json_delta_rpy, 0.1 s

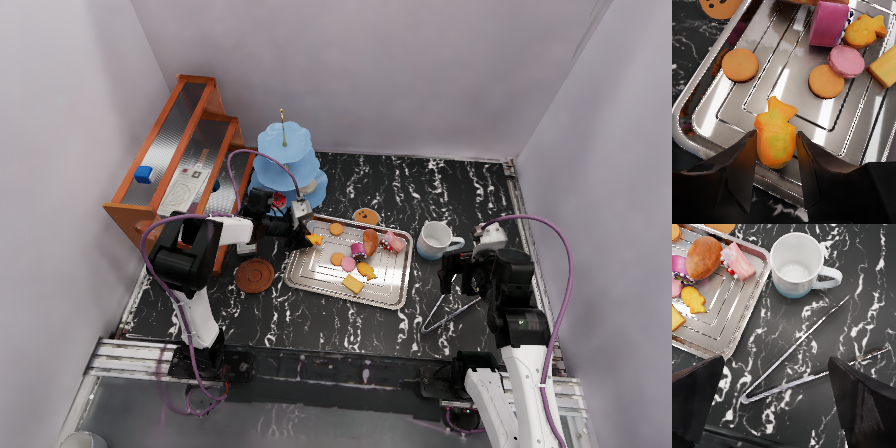R 215 -271 207, 82 19 -53, 22 -98 0, 91. L 360 105 57, 27 -84 -47, -94 -33 4, 36. Camera -198 8 973, 56 2 -83, 7 -100 2

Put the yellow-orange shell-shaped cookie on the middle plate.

{"right": {"grip": 1.00}, "left": {"position": {"x": -0.7, "y": 0.1, "z": -0.5}, "grip": 0.34}}
